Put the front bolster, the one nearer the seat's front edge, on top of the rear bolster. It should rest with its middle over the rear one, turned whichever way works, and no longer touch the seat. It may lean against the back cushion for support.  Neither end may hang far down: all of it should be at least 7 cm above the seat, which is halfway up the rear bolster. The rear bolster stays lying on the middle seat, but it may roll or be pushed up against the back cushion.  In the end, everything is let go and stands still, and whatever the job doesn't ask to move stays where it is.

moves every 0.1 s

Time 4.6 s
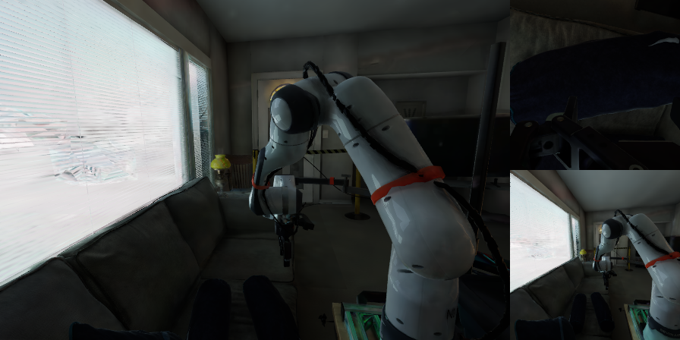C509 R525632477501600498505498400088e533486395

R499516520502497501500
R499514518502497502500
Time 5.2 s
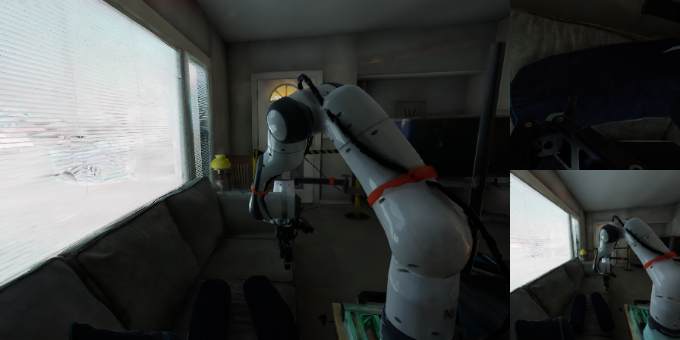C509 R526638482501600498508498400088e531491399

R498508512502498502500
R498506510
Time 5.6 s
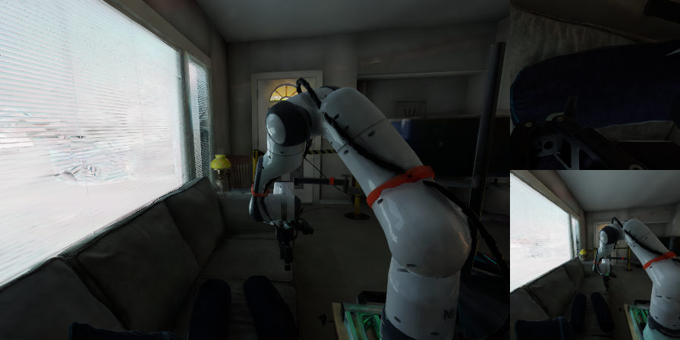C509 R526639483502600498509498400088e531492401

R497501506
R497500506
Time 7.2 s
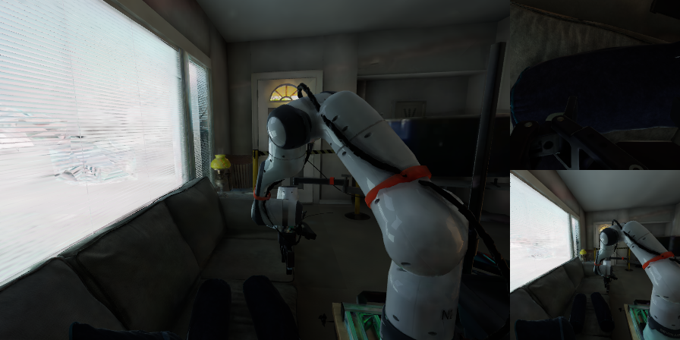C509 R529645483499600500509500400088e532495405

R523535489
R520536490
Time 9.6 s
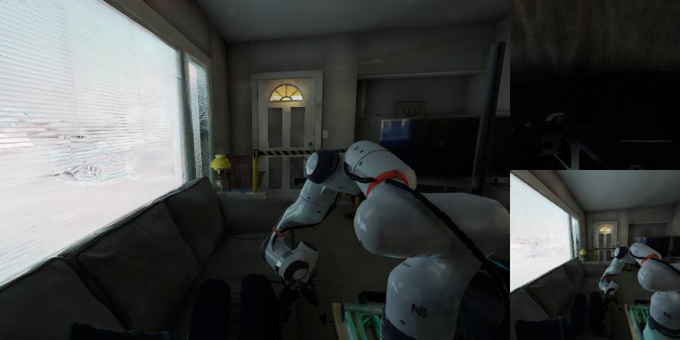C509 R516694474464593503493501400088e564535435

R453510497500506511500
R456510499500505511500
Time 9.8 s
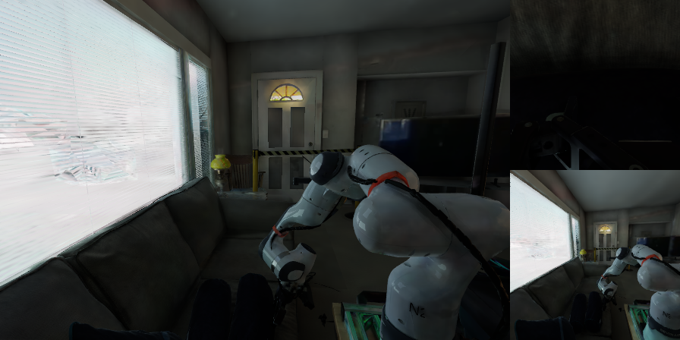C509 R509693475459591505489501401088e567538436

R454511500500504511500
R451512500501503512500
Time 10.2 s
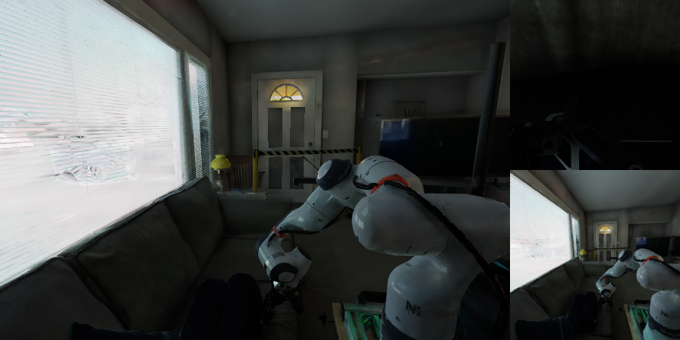C509 R497693476449586508486501401088e572547436

R451518501501500514500
R457519501501499513500
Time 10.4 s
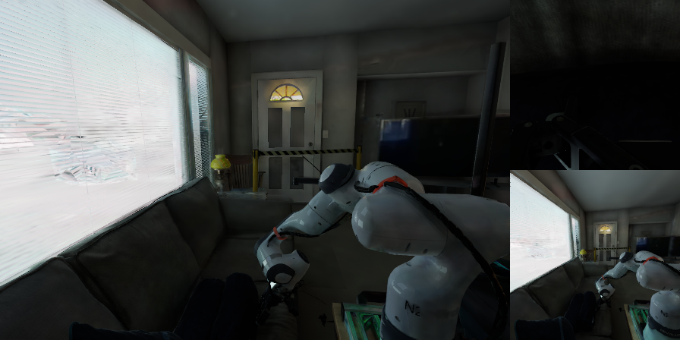C509 R492694477444583509485500401088e573551436

R454523501501499513500
R450527501501498514500e495554489
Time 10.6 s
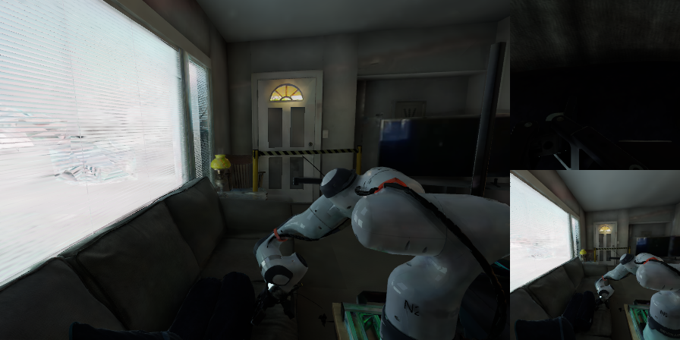C509 R487695478440579510484500401088e574556435

R458526498501498511500e493547490
R457529496500499509500
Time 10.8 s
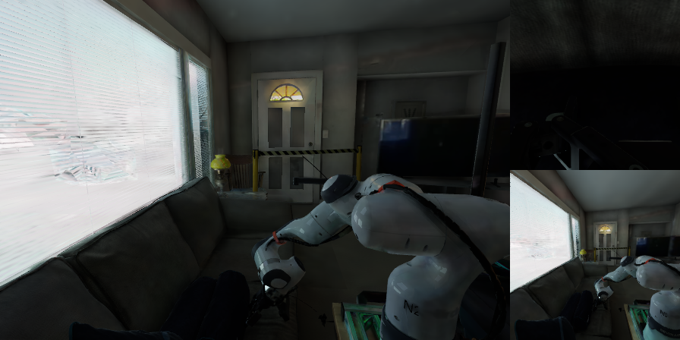C509 R481696480436576511485501401088e574561434

R455531494499499508500
R450531495499498507500
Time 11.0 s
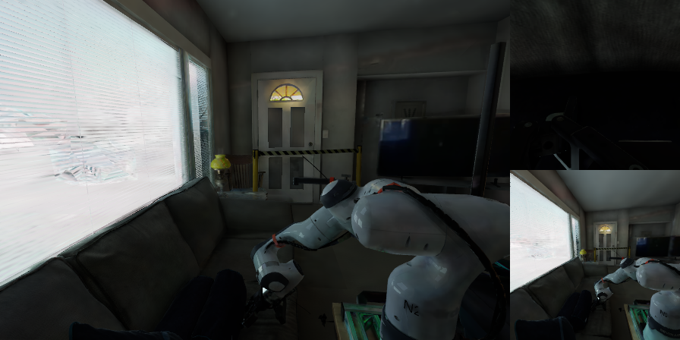C509 R477698481433573512484501401088e572565433

R447531494500498505500
R445528494500498503500
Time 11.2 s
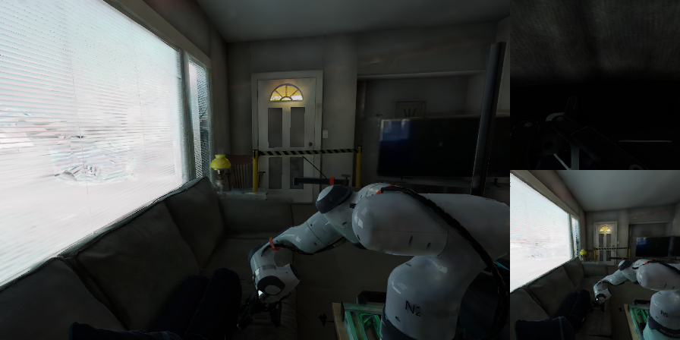C509 R472701481431571512483500401088e567568432

R444523494
R443516496500496501500
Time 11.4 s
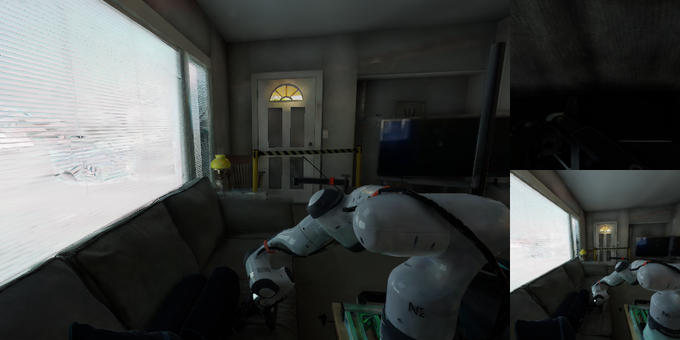C509 R467704482432572512482500402088e560570430

R441511496501495501500
R440504496500496502500
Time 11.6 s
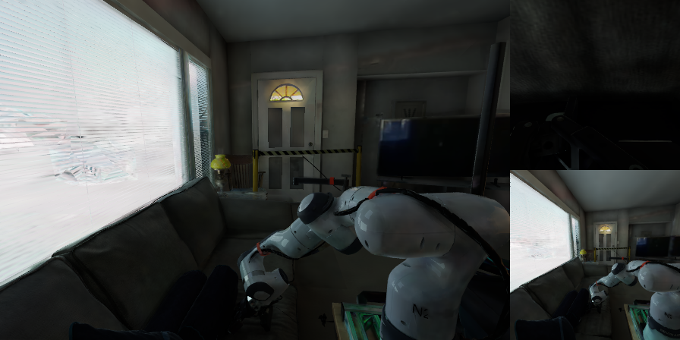C509 R462706482433573513482501402088e553572428

R440497496500496503500
R447478496499496504500
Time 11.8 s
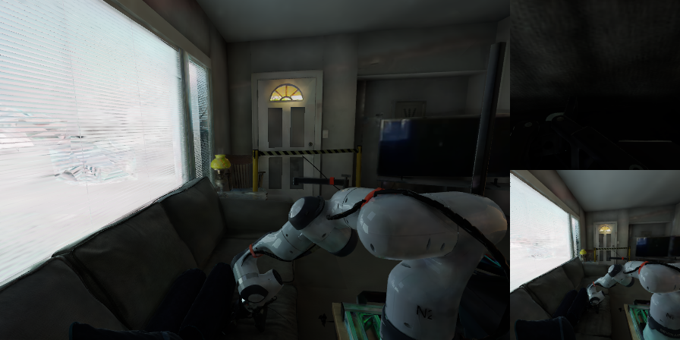C509 R456706482433573513483501401088e547573425

R456461497499496504500
R467447497498497504500
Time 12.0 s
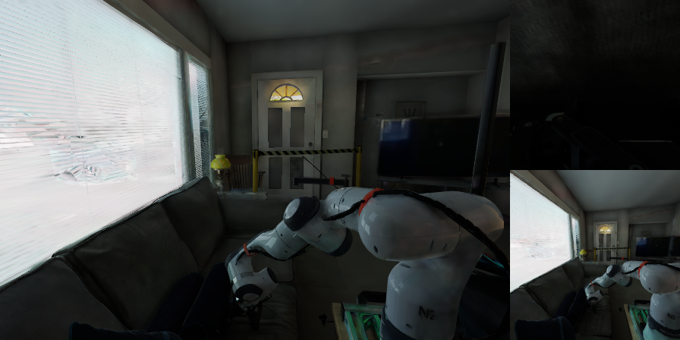C509 R451703483432572513483502401088e544571425

R476437497498497503500e497445516
R481431493497497502500e501436517
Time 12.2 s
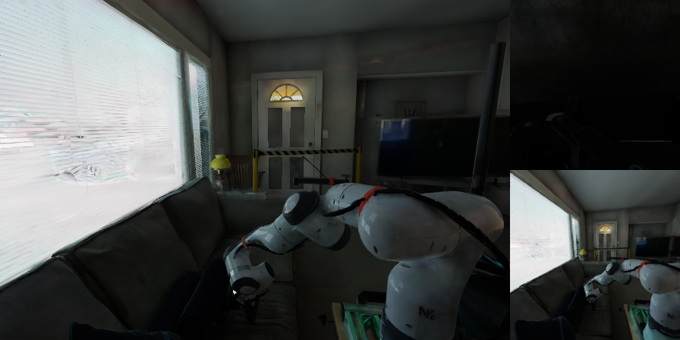C509 R447695485430570514482501402088e543567426

R485429488498496500500
R486432485498494499500
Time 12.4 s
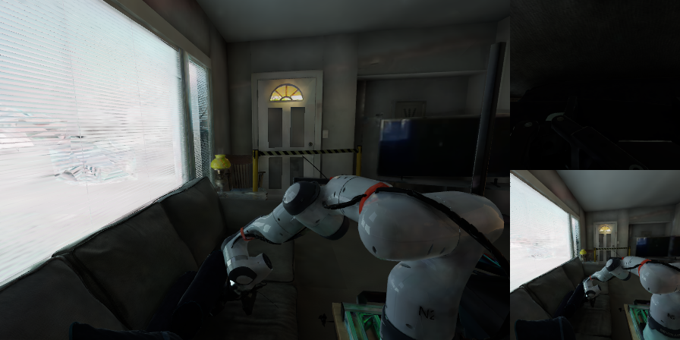C509 R445686487430570515481501402088e543560428

R484434483498494499500
R478437482498494499500
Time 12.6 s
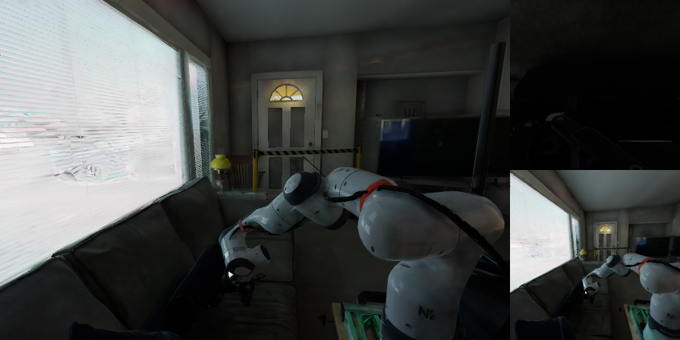C509 R443678487430570514482502402088e543553429

R473439483498495499500
R467444484498496499500
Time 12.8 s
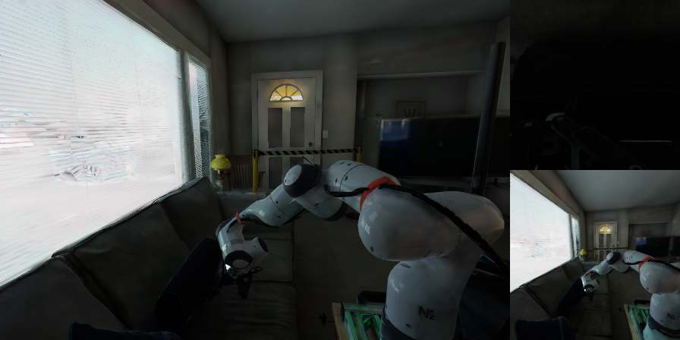C509 R440669488429569514482502402088e543547429

R463450484497496499500
R464462484497496498500
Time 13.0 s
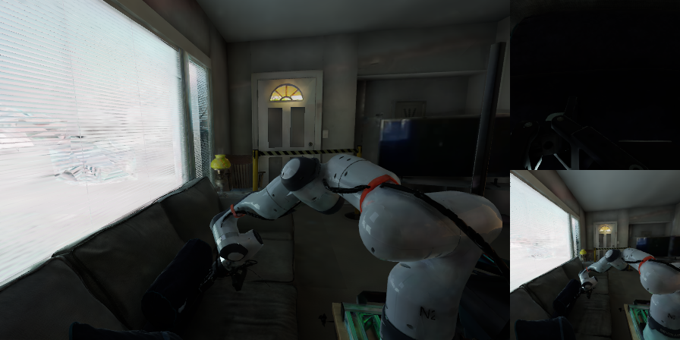C509 R434661488428568514482502402088e540542428

R469475484497496497500
R482489485498496496500
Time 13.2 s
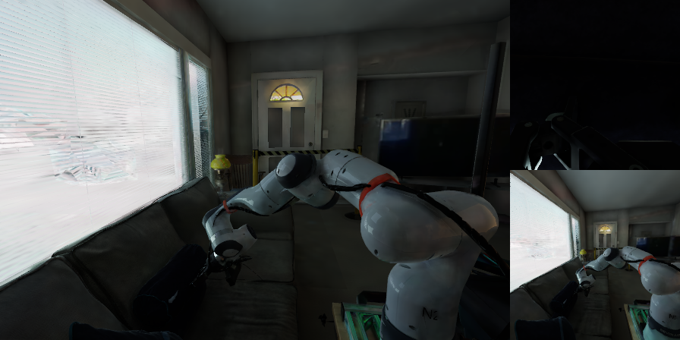C509 R429656487429569514483501402088e536539426

R493498488498496497500
R499503491498496498500
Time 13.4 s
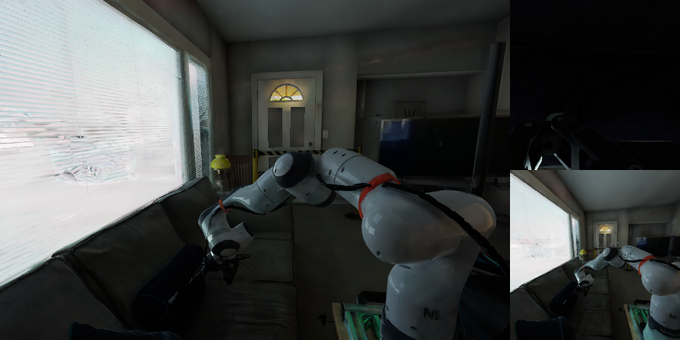C509 R427655486429569513483502401088e534537425

R502505492498497498500
R501504492497497498500
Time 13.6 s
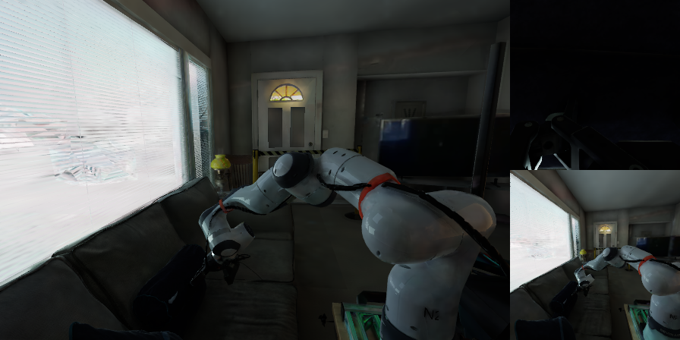C509 R428656487429570513483502401088e534537425

R499503491497497499500
R499502491498497499500
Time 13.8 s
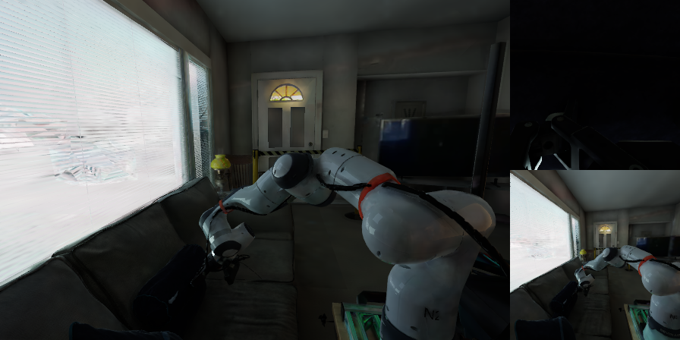C509 R428656487429570512484501401088e534537425

R499500492
R499500492
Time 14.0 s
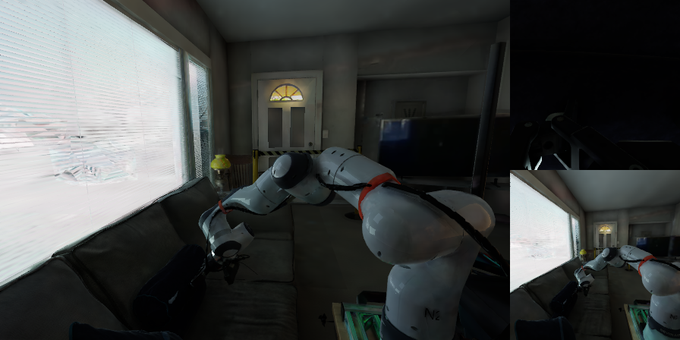C509 R428656486430570511485501401088e534537425

R499500493
R500500494
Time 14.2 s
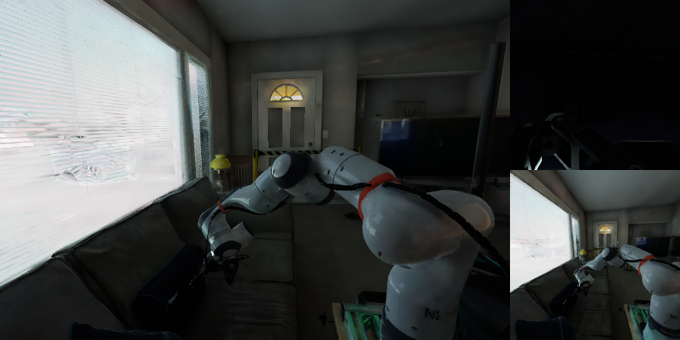C509 R428656485430570510486500401088e533536425

R500500496
R501501498
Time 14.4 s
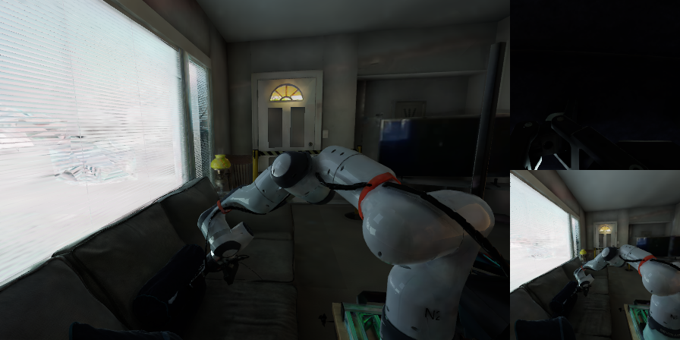C509 R428656484430571510486500401088e533536424

hold
hold
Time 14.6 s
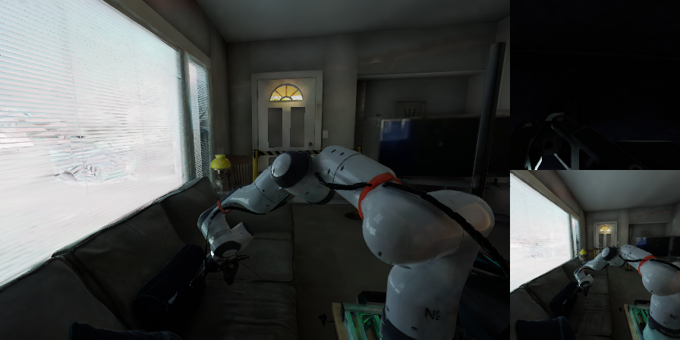C509 R428656484430571510486500401088e533536424

hold
hold
R501500502
R501500502
R501500502
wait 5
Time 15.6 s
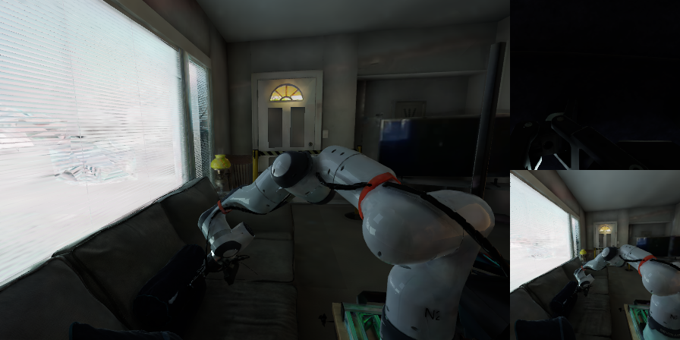C509 R428656484430571510486500401088e534536425

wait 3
R509494498
R519487497
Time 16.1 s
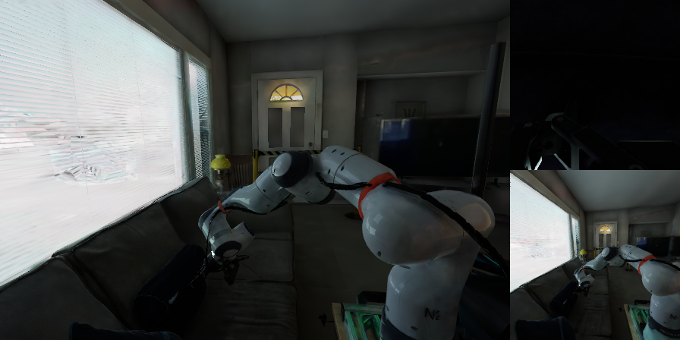C509 R429656484430570509486499401088e535536425

R533478496
R543469496
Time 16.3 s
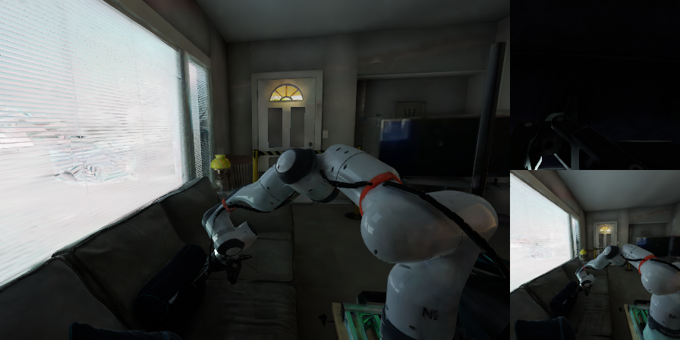C509 R432654484429570509486499401088e539533427

R551460494501501498500
R555455490501500496500
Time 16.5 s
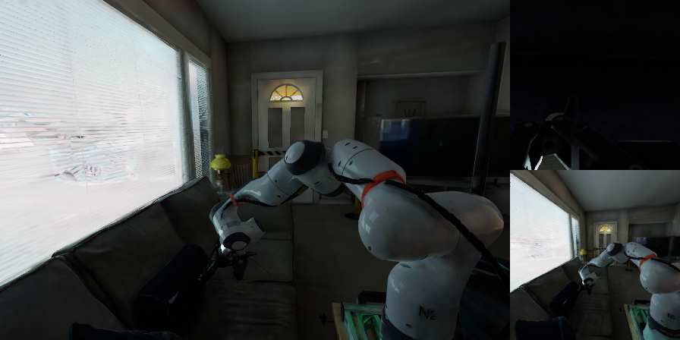C509 R438650485428569509486499401088e545528429

R557451487500500494500
R559449484500500492500
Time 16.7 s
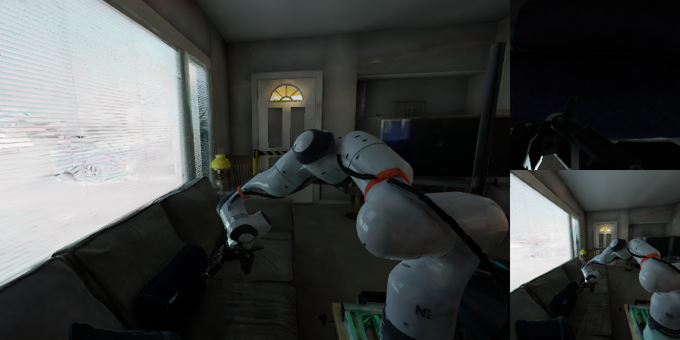C509 R446644484429570509486499401088e551520429

R559444483500500491500
R558440482499501490500
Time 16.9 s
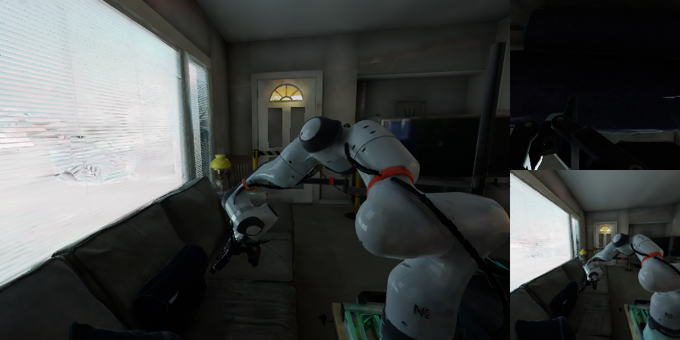C509 R454637483432572510486500401088e554511427

R558435482498501489500
R558432483498501488500
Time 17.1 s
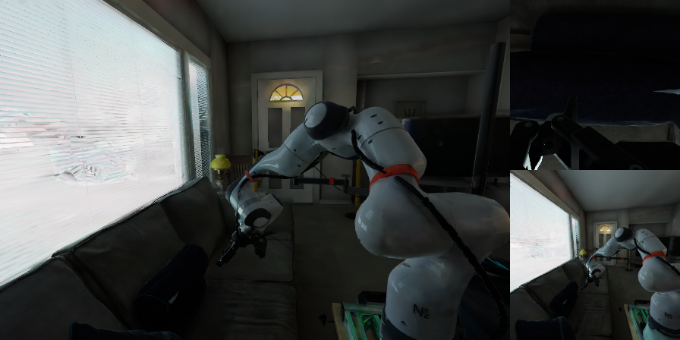C509 R461629482435575509487500401088e557501422

R543448486498501491500
R527464488499501493500
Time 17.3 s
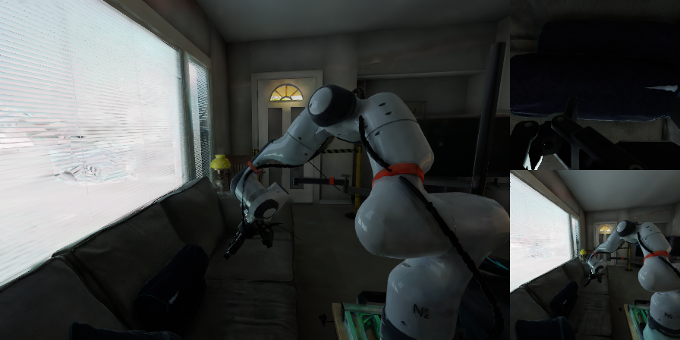C509 R468621481438578509486500401088e558492415

R512481491499501496500
R503492494499500497500
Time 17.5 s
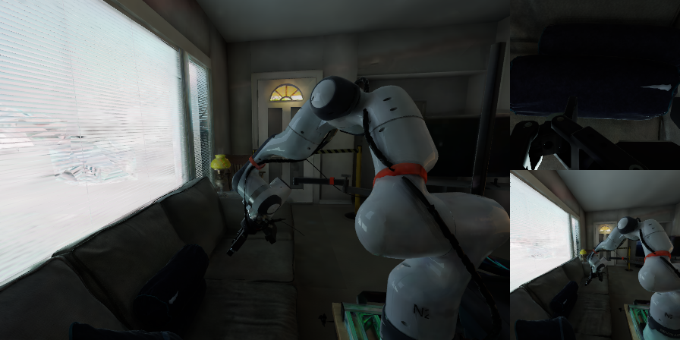C509 R471619479439579508486500401088e558488412

R498497497
R497496500
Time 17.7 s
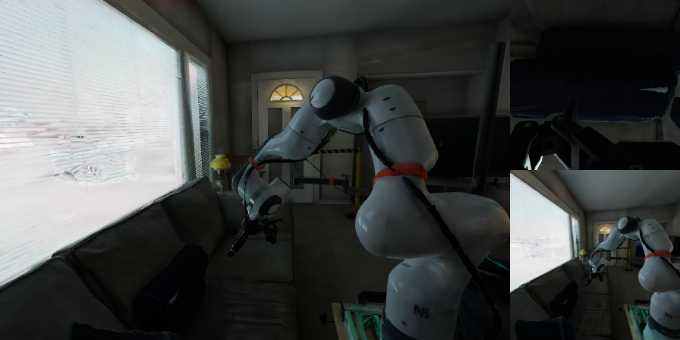C509 R471619478440580508487499401088e558488412

R496494502
R496493503
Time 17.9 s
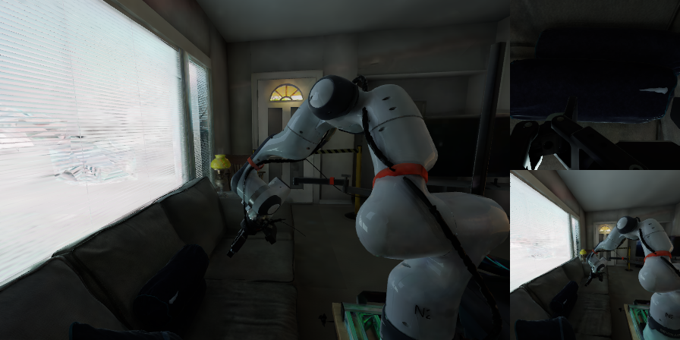C509 R471619478441580508486499401088e557487411

R497494503
R498496503
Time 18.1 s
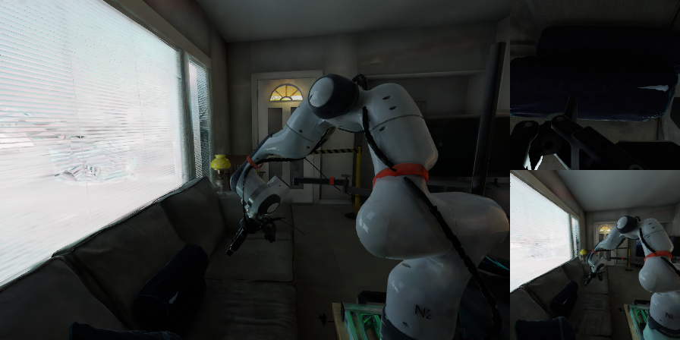C509 R470618478441580508486500401088e557487410

R499499502
hold
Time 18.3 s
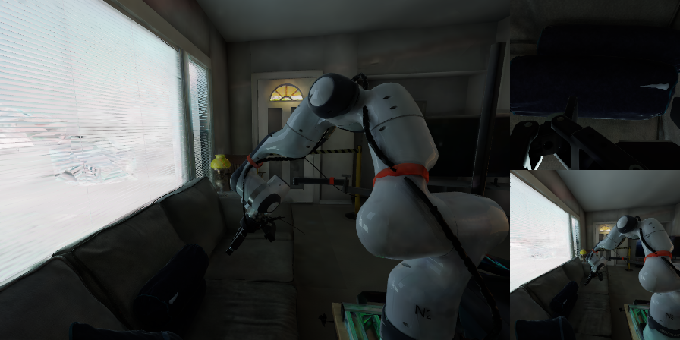C509 R470617478441580508486500401088e557486410

R500502501
R499502501
R499502501
R499502501
R499502501
R499502501
R499502501
R499502501
R499502501
R499502501
hold
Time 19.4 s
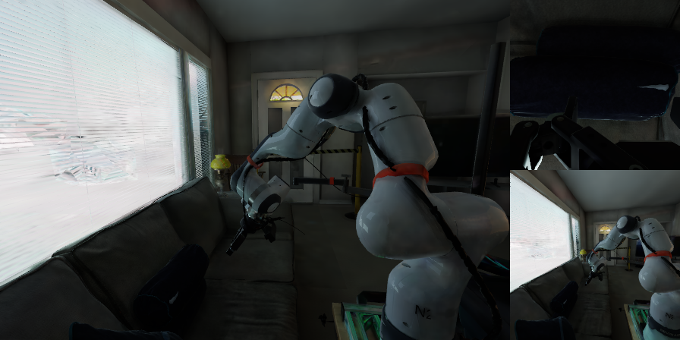C509 R470618478441580508486500401088e557487410

hold
hold
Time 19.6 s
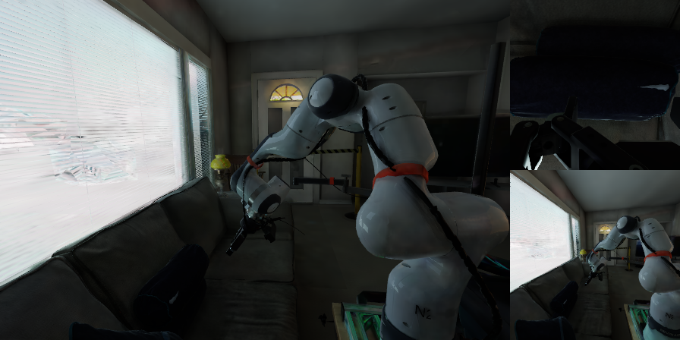C509 R470618478441580508486499401088e557487411

hold
hold
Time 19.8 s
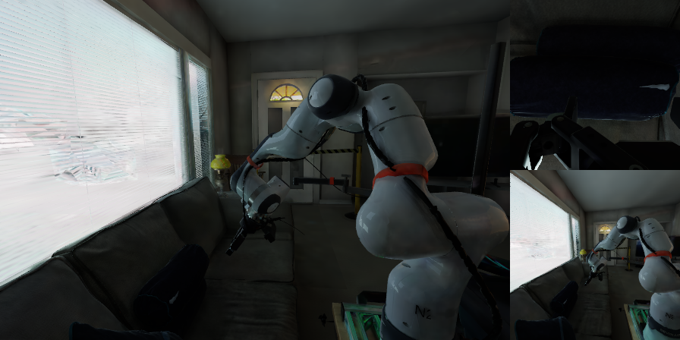C509 R470618479440580508486499401088e557487411

hold
hold
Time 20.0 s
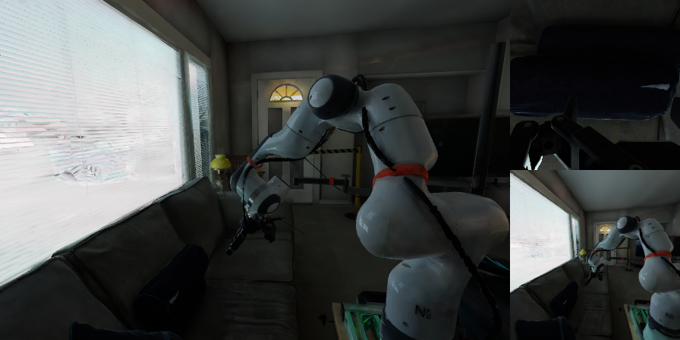C509 R470618479440580508486499401088e557487411

hold
hold
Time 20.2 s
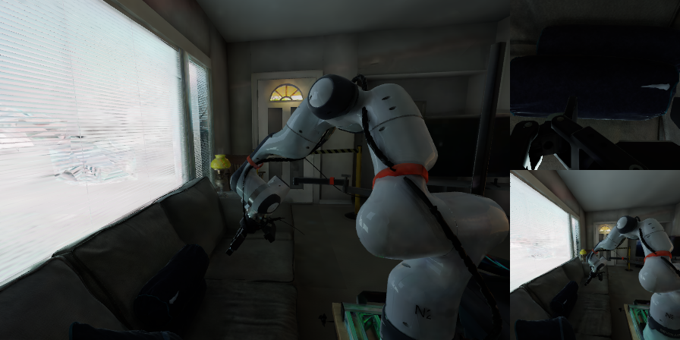C509 R470618479440580508486499401088e557487411

hold
hold
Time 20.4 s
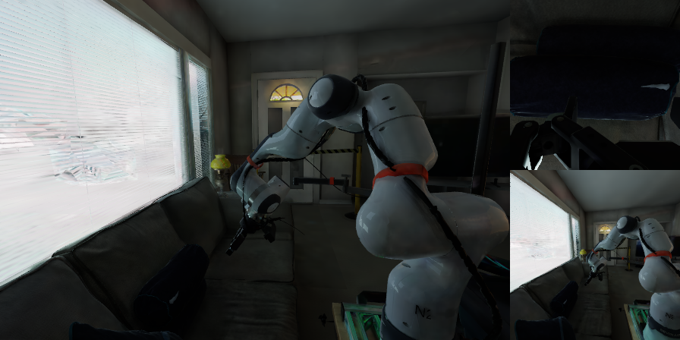C509 R470618479440580508486499401088e557487411

hold
hold
